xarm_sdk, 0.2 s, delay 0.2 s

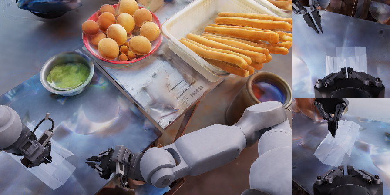R 413 6 86, 69 45 -57, 54 -84 0, 9. L 492 99 105, -3 -1 -100, -27 96 0, 3. Camera 135 -12 856, 37 -34 -86, -67 -74 0
right.set_servo_cartesian([413.5, 5.8, 86.2, -179.9, -55.1, 32.8])
right.set_gripper_position(85)
left.set_servo_cartesian([491.8, 99.1, 105.2, -180.0, -1.6, -164.6])
left.set_gripper_position(27)

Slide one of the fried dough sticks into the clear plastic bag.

right.set_servo_cartesian([420.4, -48.2, 131.5, -180.5, -55.8, 34.7])
right.set_gripper_position(161)
left.set_servo_cartesian([495.0, 104.4, 105.5, -180.0, -1.4, -154.5])
left.set_gripper_position(0)
